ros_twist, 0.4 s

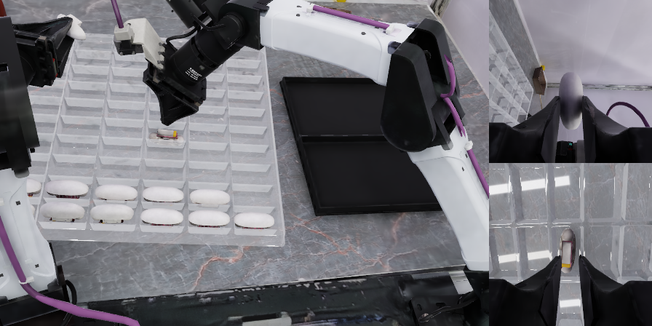R 350 146 71, 4 59 -80, 100 -8 -1, 20. L 409 301 180, 97 -23 -2, 3 1 100, 22. Camera -266 190 713, 61 -20 -77, -12 -98 16

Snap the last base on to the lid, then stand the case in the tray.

right_twist: {linear: {x: -0.002, y: -0.002, z: -0.026}, angular: {x: -0.04, y: 0.03, z: 0.00}}
right_gripper: {position: 0.019}
left_twist: {linear: {x: 0.000, y: 0.000, z: 0.000}, angular: {x: 0.00, y: 0.00, z: 0.00}}
left_gripper: {position: 0.000}
